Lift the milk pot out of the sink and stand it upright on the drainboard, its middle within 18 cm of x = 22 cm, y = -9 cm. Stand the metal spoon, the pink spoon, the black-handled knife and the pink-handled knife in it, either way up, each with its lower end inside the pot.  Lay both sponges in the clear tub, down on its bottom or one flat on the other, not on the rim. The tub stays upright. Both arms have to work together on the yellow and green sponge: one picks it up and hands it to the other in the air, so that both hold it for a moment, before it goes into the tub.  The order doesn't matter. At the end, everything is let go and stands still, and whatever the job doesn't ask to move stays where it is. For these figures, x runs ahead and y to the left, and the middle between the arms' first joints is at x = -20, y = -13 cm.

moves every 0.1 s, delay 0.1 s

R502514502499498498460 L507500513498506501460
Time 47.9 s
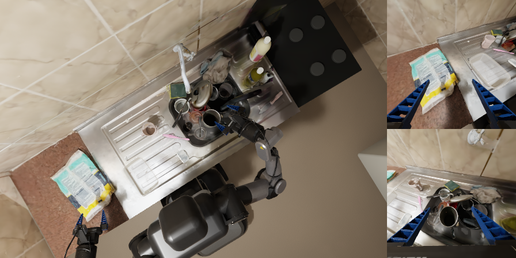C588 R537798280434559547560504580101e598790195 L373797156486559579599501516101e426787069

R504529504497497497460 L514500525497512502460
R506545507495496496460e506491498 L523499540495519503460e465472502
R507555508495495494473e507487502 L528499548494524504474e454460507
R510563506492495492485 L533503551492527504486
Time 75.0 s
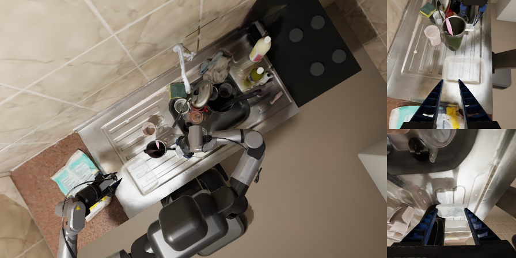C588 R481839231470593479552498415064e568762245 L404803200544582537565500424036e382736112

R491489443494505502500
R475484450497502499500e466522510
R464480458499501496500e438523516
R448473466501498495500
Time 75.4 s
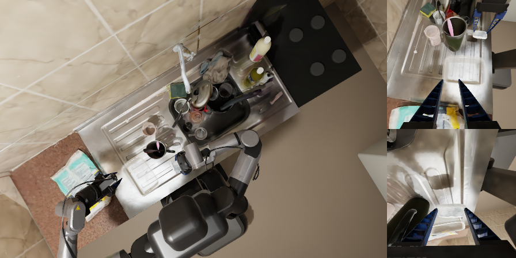C588 R476833207469592475543491410064e560766246 L404803200544582537565500424036e382736112

R443473472502497492500
R439477476503499493500
R440484479504501494500e417472487
R442498487505504498500e435475483
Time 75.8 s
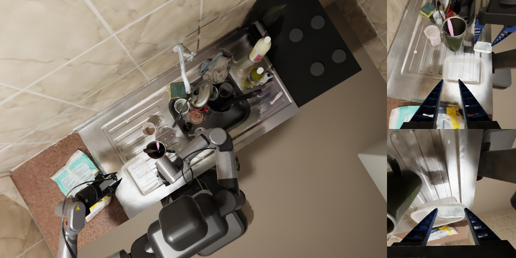C588 R453824195479595477542488410064e525766248 L404803200544582537565500424036e382736112

R442509496507507502500
R451526500506509503500
R458536502505509505500
R474544502503506503500e484511488
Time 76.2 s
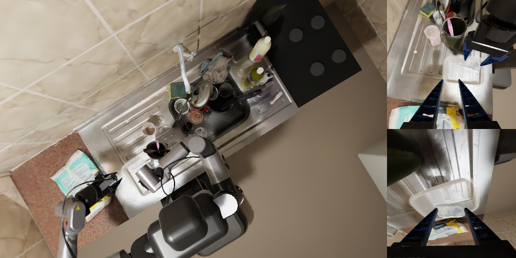C588 R431830194473596488531497405064e505763240 L404803200544582537565500424036e382736112

R485548500502504502500e490514490
R494543504502502501500
R501538499
R501527500
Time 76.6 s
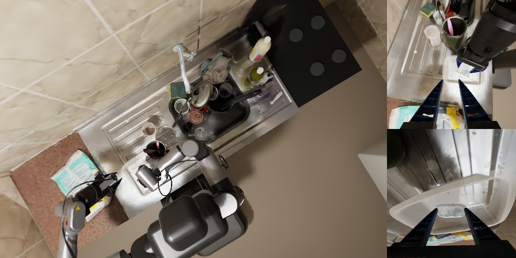C588 R424847194470595492527500404064e501769237 L404803200544582537565500424036e382736112

R501519499
R500509500500500499521
R501504500500500499521
R500502500500500500512
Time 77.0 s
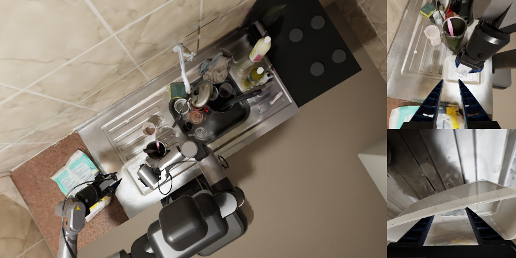C588 R425853194470595492527500404072e501772235 L404803200544582537565500424036e382736112

hold
hold
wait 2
R501486500
R501471500
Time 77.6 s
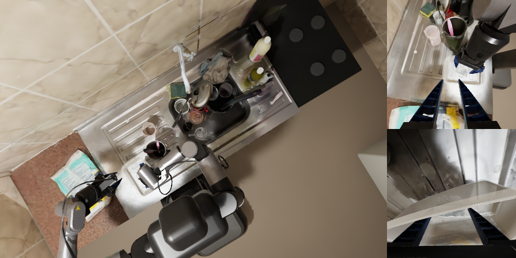C588 R425852194471595492527500404083e501772236 L404803200544582537565500424036e382736112

R502454503498503501500
R505446506496505501500
R511441513492511503460
R517440517487517504460
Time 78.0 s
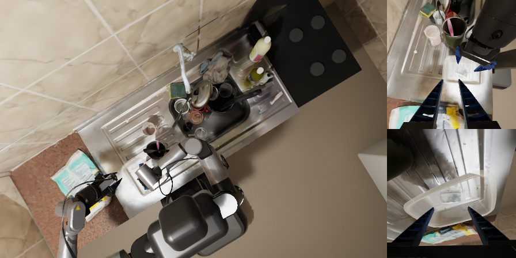C588 R428834196470595488520494402076e506764240 L404803200544582537565500424036e382736112

R524444524483522503472
R528447527480525503491
R529455534483527499500
R529463539486527495500
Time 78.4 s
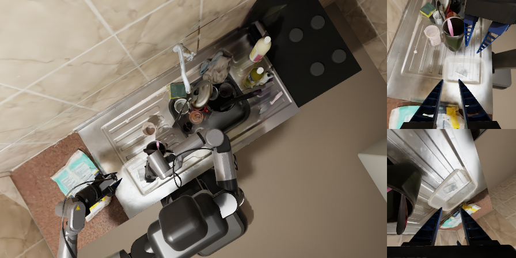C588 R438812206462589476487469406042e524757249 L404803200544582537565500424036e382736112

R527473547492525489500e528472504
R526481554496525483500e513467500
R524487559499525480500
R524493559499524478500
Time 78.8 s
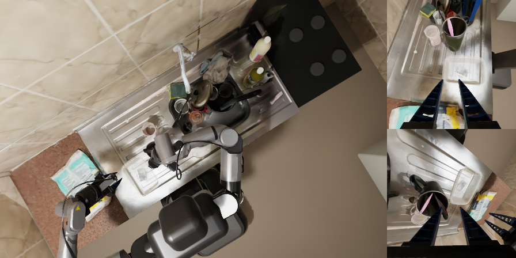C588 R450802226471594479446466423042e535748251 L404803200544582537565500424036e382736112

R523505555498526481500
R521514550498529484500e496484497
R523529545497532488500
R522537544498535491500
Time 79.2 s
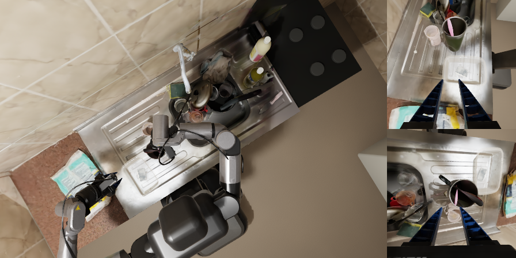C588 R460807248489598483413483453042e532742250 L404803200544582537565500424036e382736112

R525546541498536492500
R524549539498536493500
R523548537497534493500e501512501
R522546535497532493500e496512500
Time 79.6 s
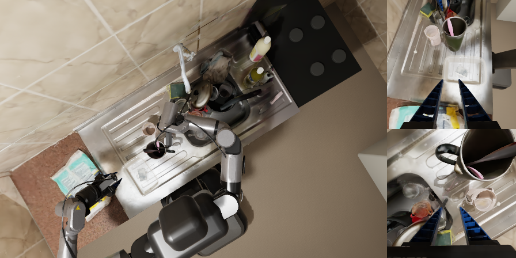C588 R469825265492599485400492505042e535748251 L404803200544582537565500424036e382736112

R518536528499526494500
R513529521499520496500
R507515511499510498500
R503505502
